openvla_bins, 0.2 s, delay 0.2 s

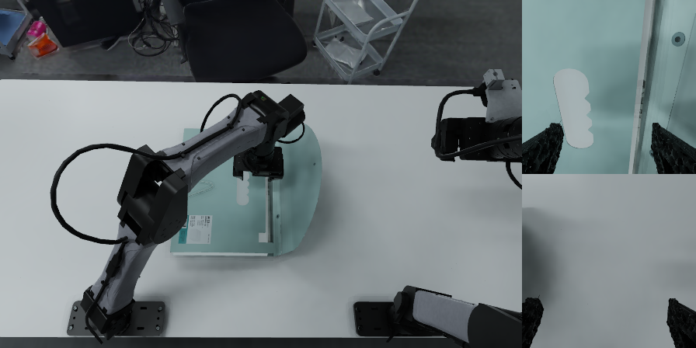R 357 -55 591, -2 -3 100, 100 2 2, 94. L -11 5 816, -8 46 89, 100 6 7, 68. Camera 809, 2 -44 -90

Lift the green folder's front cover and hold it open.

128 128 128 128 128 128 255 129 131 141 128 128 128 184
